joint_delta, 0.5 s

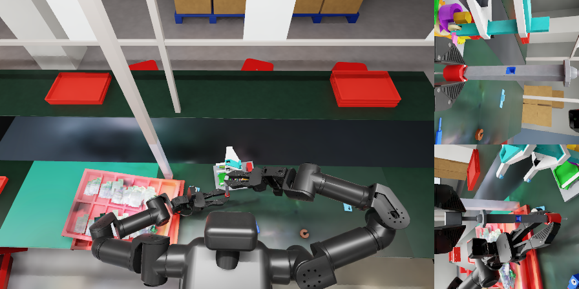R joints -124 -70 112 -138 81 -31 -5, 345 -3 344, 23 83 -51, -96 27 1, 20. L joints -28 67 -68 -118 45 -10 -15, 341 6 147, 30 -93 -23, -95 -31 1, 24. Camera -89 12 1319, 53 3 -85, 3 -100 -2

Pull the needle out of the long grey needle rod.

R500500500500500501500480 L431397547672500509179476
